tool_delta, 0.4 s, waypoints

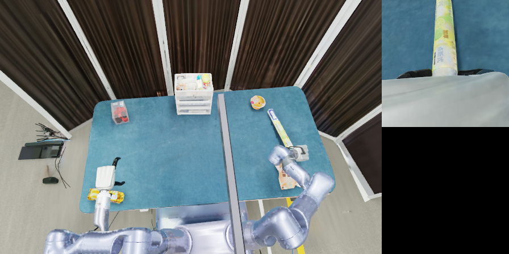R 530 1181 460, -22 76 61, 98 18 13, 36, tips -3 92 116, -15 124 138, -22 84 85, -38 77 76, -54 79 68. L -348 1059 303, 38 78 50, -15 -48 86, 103, tips -5 65 140, 3 155 141, 19 82 84, 32 76 70, 49 80 63. Camera 1256, -1 89 45, 100 1 0

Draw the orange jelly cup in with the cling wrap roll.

R504506511500505503464t500500500i500500500
